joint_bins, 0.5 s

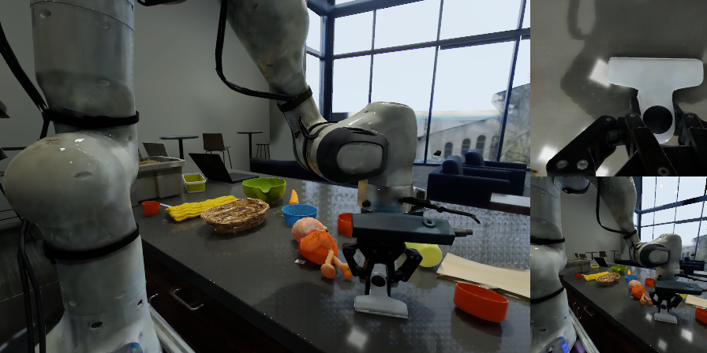R joints -31 6 -7 -145 3 151 -69, 362 -291 16, 0 0 -100, -46 89 0, 32. Camera -112 -431 337, 73 65 -20, 66 -75 -2

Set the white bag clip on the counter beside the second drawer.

128 105 128 129 121 104 134 1
